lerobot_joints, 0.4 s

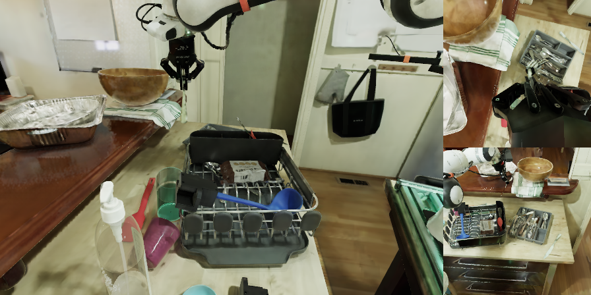R joints 13 43 -15 -60 -9 113 -113, 801 -17 297, 19 -32 -93, -88 -48 -1, 9. Camera 382 615 452, 36 -82 -45, -91 -42 4
{"j1.pos": 13.2, "j2.pos": 42.7, "j3.pos": -14.8, "j4.pos": -60.4, "j5.pos": -9.2, "j6.pos": 112.6, "j7.pos": -113.4, "grip.pos": 10}

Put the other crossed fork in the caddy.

{"j1.pos": 26.5, "j2.pos": 29.3, "j3.pos": -20.8, "j4.pos": -85.8, "j5.pos": -29.6, "j6.pos": 122.5, "j7.pos": -107.1, "grip.pos": 0}
